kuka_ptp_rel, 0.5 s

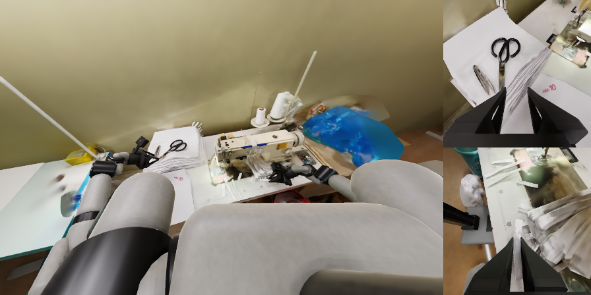R joints 11 61 -12 -109 1 -3 -61, 392 -195 42, 3 67 -75, 100 -4 0, 12. L joints 21 47 35 -107 11 25 -67, 475 433 148, 58 -44 -68, -61 -79 -1, 39. Torso joints 693. Base. Camera 63 61 669, 68 2 -74, 0 -100 -2

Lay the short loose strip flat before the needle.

R: PTP_REL {A1 7.14, A2 2.54, A3 -1.82, A4 -16.09, A5 3.07, A6 17.69, A7 15.50}
R: GRIP(0.0)
L: GRIP(39.6)
